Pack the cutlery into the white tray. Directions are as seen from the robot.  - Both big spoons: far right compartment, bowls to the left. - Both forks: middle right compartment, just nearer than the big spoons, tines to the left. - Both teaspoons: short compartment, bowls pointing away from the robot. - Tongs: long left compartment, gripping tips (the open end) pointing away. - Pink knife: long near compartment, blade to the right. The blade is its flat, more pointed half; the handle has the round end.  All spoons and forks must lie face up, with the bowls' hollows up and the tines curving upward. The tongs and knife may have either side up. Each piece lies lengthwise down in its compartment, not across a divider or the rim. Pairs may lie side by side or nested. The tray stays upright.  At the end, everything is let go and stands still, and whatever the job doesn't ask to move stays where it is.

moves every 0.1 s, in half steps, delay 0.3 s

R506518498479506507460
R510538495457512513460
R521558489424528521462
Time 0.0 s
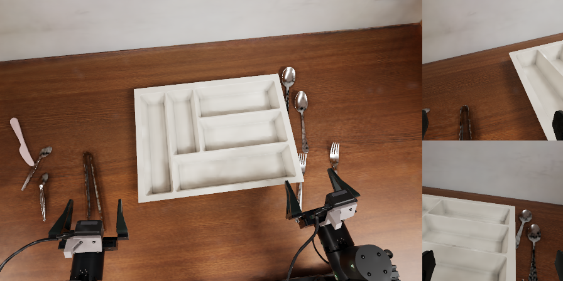C570 R555644278476511596597493525094 L441647269494512599598521504094

R531556488408542525480
R539558491404558521491
R541560493409564513500
R530530502445552506500
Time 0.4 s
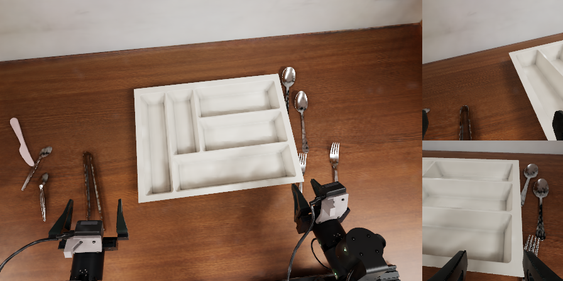C570 R557657275481545587598504519040 L441648269494512599598521504094

R519502511476536502500
R509482515500522502500
R505476518506512500500
R501476516508506501500
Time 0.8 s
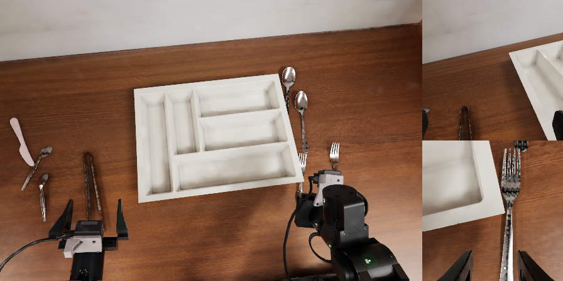C570 R561670272497583556599510490035 L441648269494512599598521504094

R499476516508504499500
R499476516508502499500
R499476516508502499500
R499480514
